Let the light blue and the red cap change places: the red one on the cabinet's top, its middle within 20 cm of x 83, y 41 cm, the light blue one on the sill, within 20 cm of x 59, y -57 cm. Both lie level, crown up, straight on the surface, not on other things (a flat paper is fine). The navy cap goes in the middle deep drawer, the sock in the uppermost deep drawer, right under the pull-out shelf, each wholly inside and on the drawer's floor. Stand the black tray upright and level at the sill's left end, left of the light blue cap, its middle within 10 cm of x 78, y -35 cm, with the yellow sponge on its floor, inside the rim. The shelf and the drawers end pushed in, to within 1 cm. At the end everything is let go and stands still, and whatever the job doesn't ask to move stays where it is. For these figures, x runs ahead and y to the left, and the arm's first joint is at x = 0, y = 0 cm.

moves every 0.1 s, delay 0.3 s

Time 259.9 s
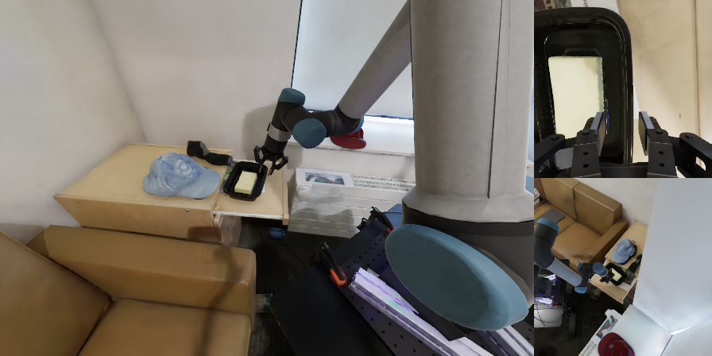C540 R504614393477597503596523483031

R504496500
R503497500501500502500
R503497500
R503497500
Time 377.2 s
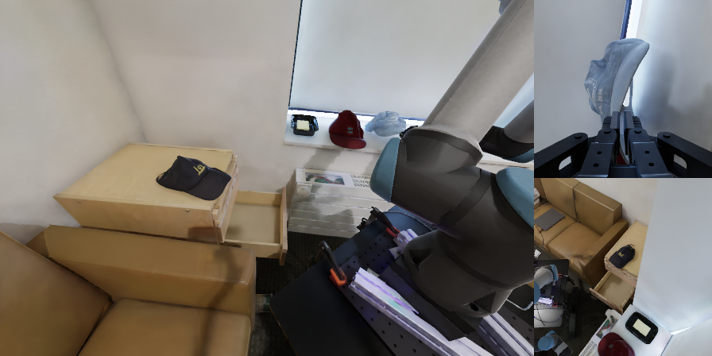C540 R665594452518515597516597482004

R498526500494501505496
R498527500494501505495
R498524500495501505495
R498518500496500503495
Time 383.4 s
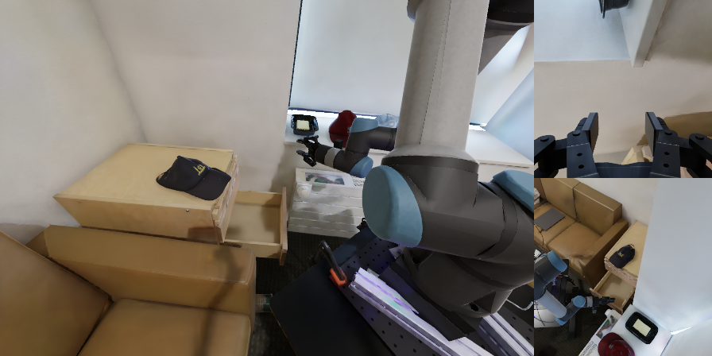C540 R537605430436520574513598485042

R391512407500472501500
R413511421500477501500
R414511413500476501500
R423510413500478501500
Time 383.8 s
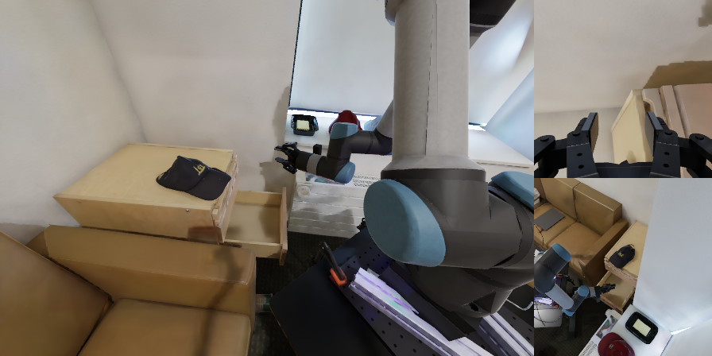C540 R512607415423519561515598488042

R432510417500479501500
R447508431500483500500
R465507452500489500500
R480505470500493500500
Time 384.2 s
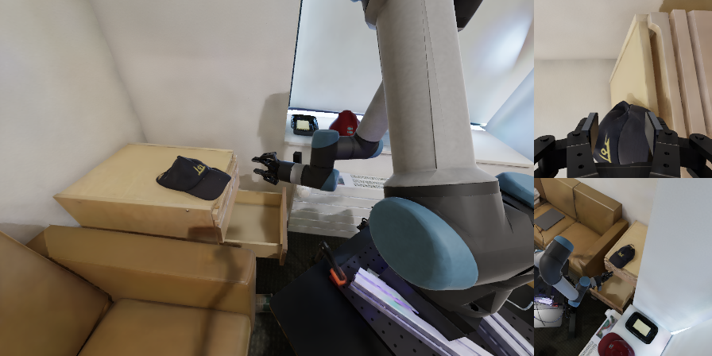C540 R491609395412518544516598492042

R490504483500496500500
R496503490
R498503494
R499503495
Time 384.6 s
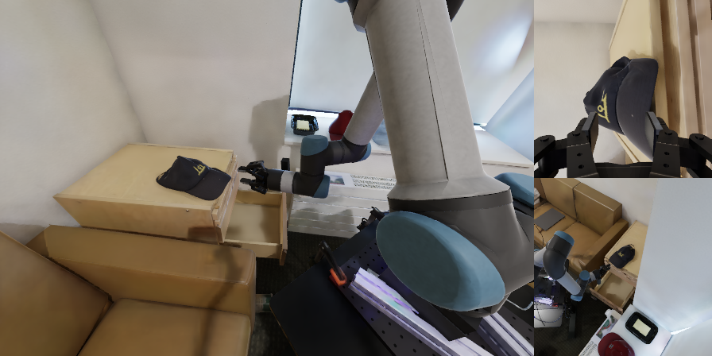C540 R481610382408517534516599494042

R500503496
R500502498
hold
hold
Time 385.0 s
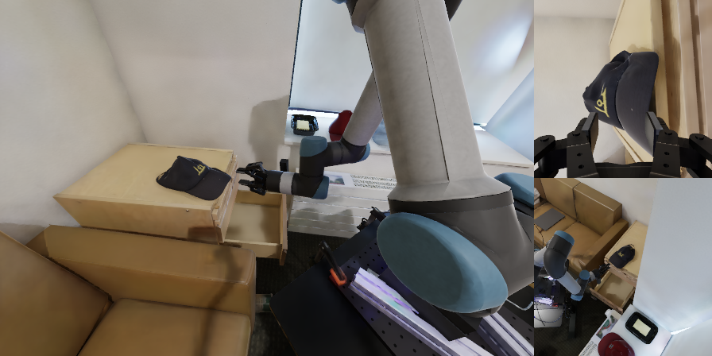C540 R480611380407517533516599494042

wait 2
R496504501
R492509501
R489513502
R486516502
R484517503
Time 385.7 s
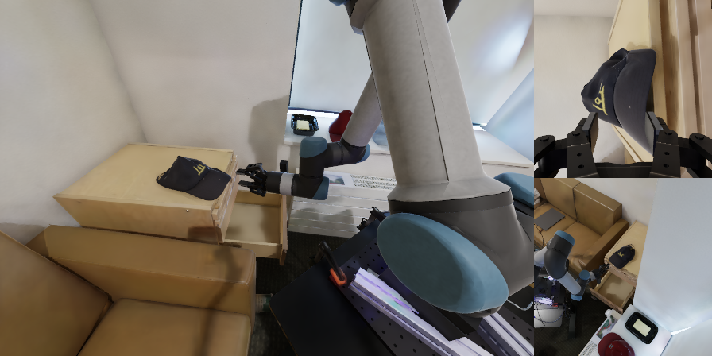C540 R480612380407517533516598494042

R484517503
R484516503
R487513502
R487510504
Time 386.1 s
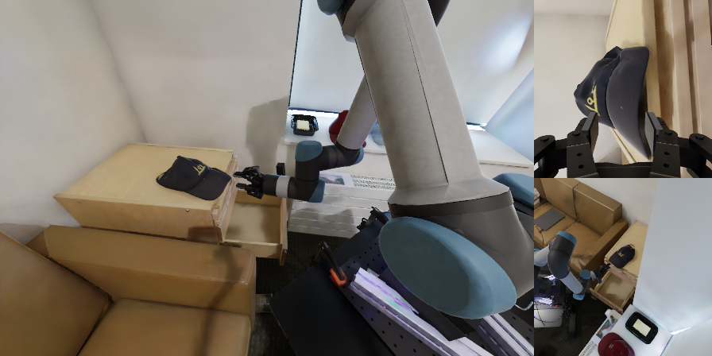C540 R477615380407517533516598494042

R487506505
R486504506
R486502506
R487502506
